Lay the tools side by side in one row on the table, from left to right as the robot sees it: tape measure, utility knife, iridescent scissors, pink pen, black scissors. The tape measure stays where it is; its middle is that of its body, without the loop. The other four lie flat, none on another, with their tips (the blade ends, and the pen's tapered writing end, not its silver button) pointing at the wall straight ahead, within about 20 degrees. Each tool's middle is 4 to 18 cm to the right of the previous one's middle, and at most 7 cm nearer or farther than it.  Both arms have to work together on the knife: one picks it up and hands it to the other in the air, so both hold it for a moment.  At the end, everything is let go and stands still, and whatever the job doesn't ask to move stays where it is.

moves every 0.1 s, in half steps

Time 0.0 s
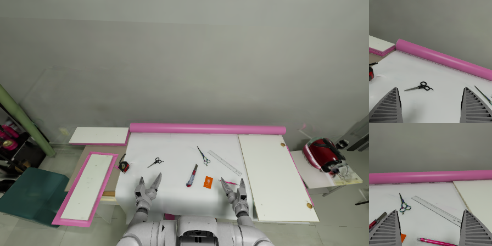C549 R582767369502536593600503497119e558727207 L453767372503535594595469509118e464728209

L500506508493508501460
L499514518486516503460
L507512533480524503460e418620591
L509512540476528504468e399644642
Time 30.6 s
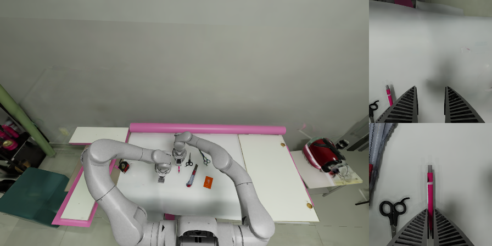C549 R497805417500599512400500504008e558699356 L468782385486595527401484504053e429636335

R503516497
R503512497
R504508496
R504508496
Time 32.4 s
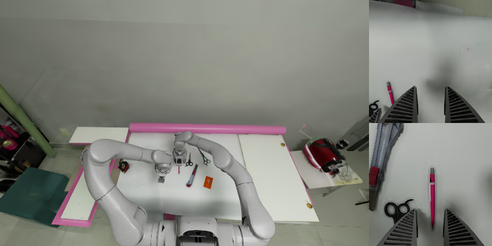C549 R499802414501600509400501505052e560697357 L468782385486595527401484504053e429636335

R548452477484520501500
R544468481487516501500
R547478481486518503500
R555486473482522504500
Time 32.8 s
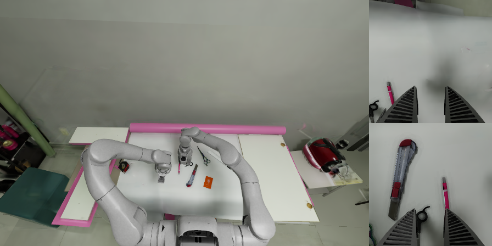C549 R508798409501600497401501516053e568694358 L468782385486595527401484504053e429636335

R545490483486518503500
R541492484487516504500
R540494477486518506500e538478501
R541496479487518504500e537476500
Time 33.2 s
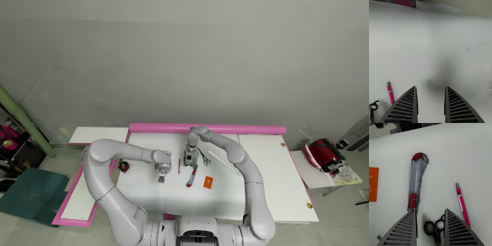C549 R516798404497599488404501527053e575693358 L468782385486595527401484504053e429636335

R527490493493510501500
R520492491494508503500
R524498490494508503500
R523498491494508503500
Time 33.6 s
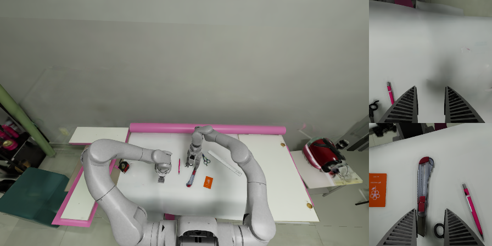C549 R521797401495598483405501532053e580691358 L468782385486595527401484504053e429636335

R516496496494508503500e508482500
R513496496496506501500e503478500
R504490501499504501500
R504492499
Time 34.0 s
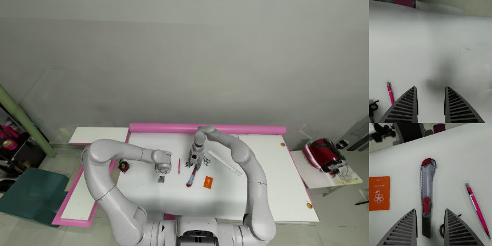C549 R524798400493598480407501537053e582689358 L468782385486595527401484504053e429636335

R510496496496504501500
R510494496496504501500
R506496497e503486500
Re500484500
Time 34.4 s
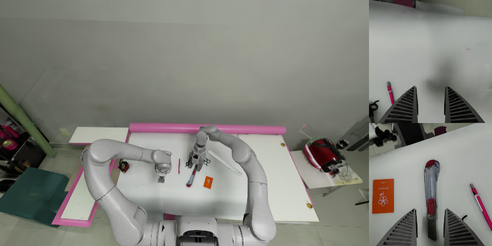C549 R526798399492597478408502539053e583688358 L468782385486595527401484504053e429636335

R496492504
R496494504
R497496503
R497496503
R499496501
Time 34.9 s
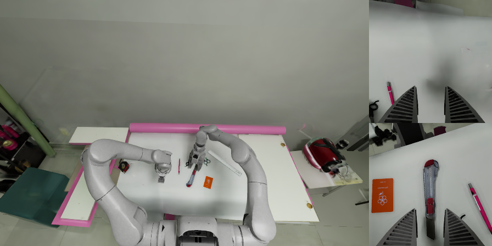C549 R526797399492597478408501538053e582687358 L468782385486595527401484504053e429636335

hold
hold
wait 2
R501518499
R501530499500496500500
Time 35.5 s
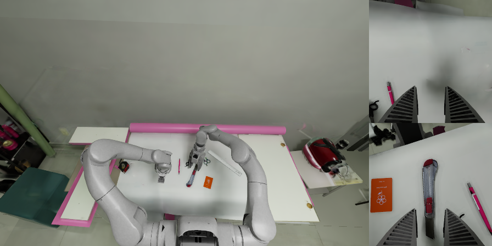C549 R526798400492597478408501538053e582688358 L468782385486595527401484504053e429636335

R504536496
R501524496
R503522497
R503522497
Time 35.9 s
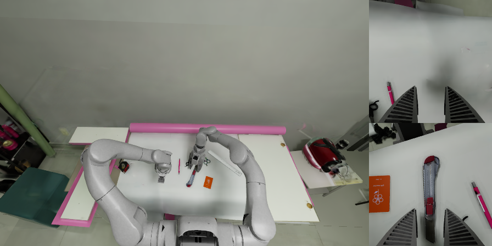C549 R526802399492597478407501537053e581691358 L468782385486595527401484504053e429636335

R503522497e492504500
R501518499500498500500
R497510500
R497510500
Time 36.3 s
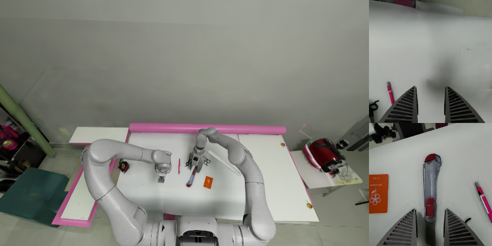C549 R526805399492597478407500537053e580692358 L468782385486595527401484504053e429636335

R501516499
R501518499
R503512497
R503508497
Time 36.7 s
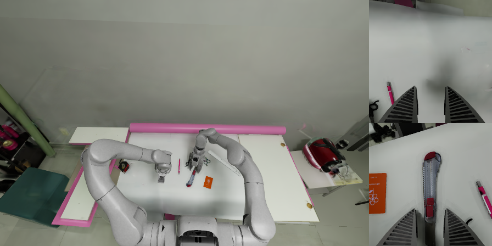C549 R526807399492597478407500536053e580693358 L468782385486595527401484504053e429636335

R501506499
R501504499
R501504499
R501504499
R501504499
hold
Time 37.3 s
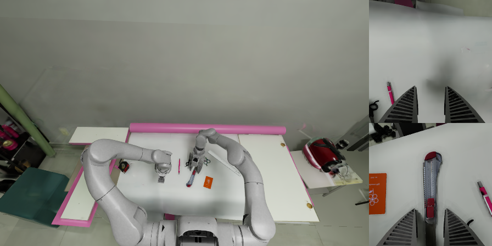C549 R526807399492597478407501536053e580693358 L468782385486595527401484504053e429636335

hold
hold
R500500500500500500460
R500500500500500500460
R500500500500500500464
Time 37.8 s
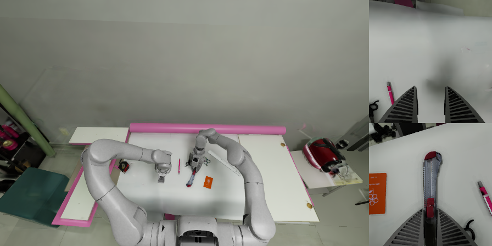C549 R526807399492597478407501536022e580694358 L468782385486595527401484504053e429636335

R500500500500500500478
R500500500500500500478
R500500500500500500478
R500480500
R500462500
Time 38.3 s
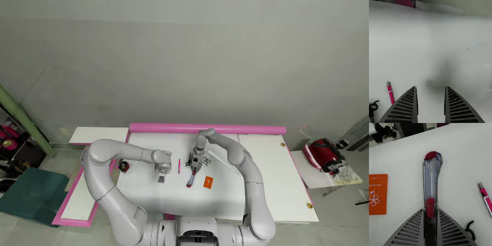C549 R526806398493597478407501536022e580692358 L468782385486595527401484504053e429636335

R500438503
R500426506
R497448508
R496476507
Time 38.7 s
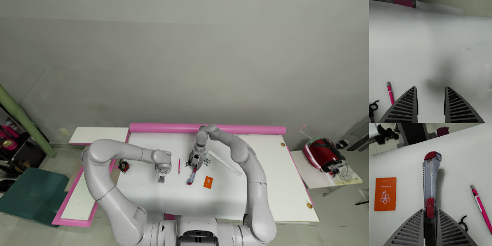C549 R527797399493597478407501536022e582685358 L468782385486595527401484504053e429636335

R497492503
R494494503
R494494503
R494494503
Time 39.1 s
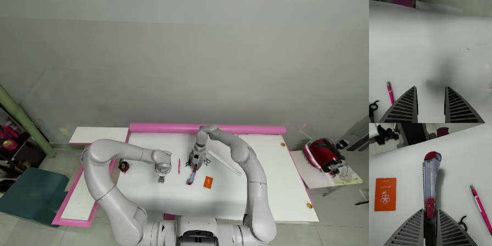C549 R527796399493597478407501536022e582685358 L468782385486595527401484504053e429636335

R497494503
hold
hold
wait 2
R476494499503494503490 L518494490503500503500
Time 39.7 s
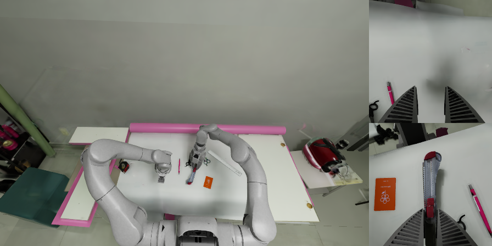C549 R526795399492597478407500536022e581685358 L468781384486595528401484504053e430636335

R452486497506488506490 L537486483506500503500
R434482493506484508490 L545486477507500504500
R429480492506484508490 L545486477506500506500
R442484493506486506490 L537490480504500504500
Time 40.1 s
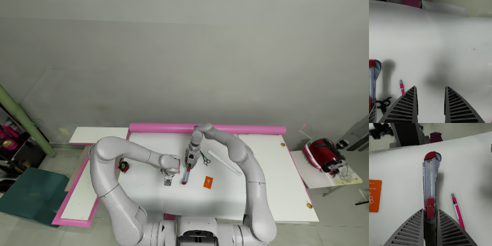C549 R514792398489598481404494528022e577683358 L478778381484593532402481504053e436634336

R442484496507486507490 L530492482504500504500
R434482493506484508490 L528492483504500504500
R438482492504484507490 L525494486
R439484493504484507490 L518496487503500503500e544484498
